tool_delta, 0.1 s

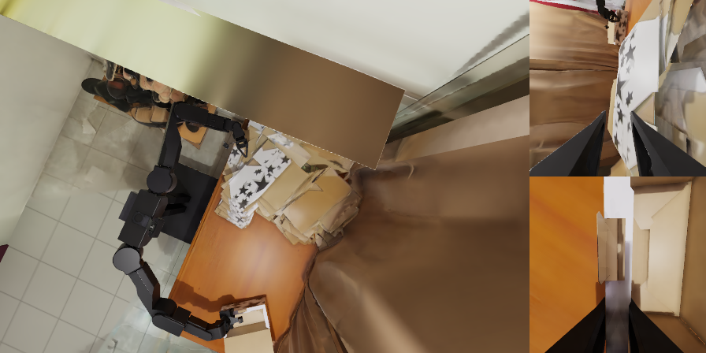R -192 1531 -704, 28 95 12, 21 6 -98, 22. L -109 1417 222, 31 15 -94, -11 99 13, 35. Camera 1629, 0 100 7, 100 0 0

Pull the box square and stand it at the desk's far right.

R494502512500498501485 L504532475496495495502
